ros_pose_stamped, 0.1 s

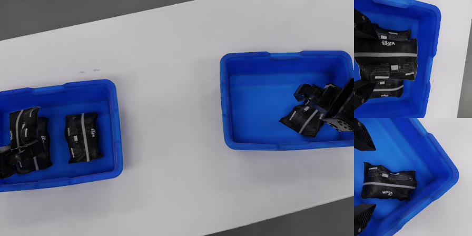R 447 -314 98, 25 -7 -97, -72 -68 -13, 87. L 496 340 125, 42 -25 -87, -7 -97 25, 66. Camera 219 66 1060, 27 -6 -96, -22 -98 0
right_pose: {position: {x: 0.4466, y: -0.3142, z: 0.0984}, orientation: {x: -0.908, y: 0.398, z: -0.130, w: 0.017}}
right_gripper: {position: 0.0869}
left_pose: {position: {x: 0.4959, y: 0.3395, z: 0.1255}, orientation: {x: 0.968, y: -0.007, z: 0.216, w: 0.128}}
left_gripper: {position: 0.0665}

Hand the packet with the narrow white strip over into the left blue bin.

right_pose: {position: {x: 0.4474, y: -0.3132, z: 0.0735}, orientation: {x: -0.906, y: 0.403, z: -0.123, w: -0.041}}
right_gripper: {position: 0.0849}
left_pose: {position: {x: 0.4985, y: 0.3591, z: 0.1096}, orientation: {x: 0.973, y: -0.028, z: 0.218, w: 0.069}}
left_gripper: {position: 0.0615}
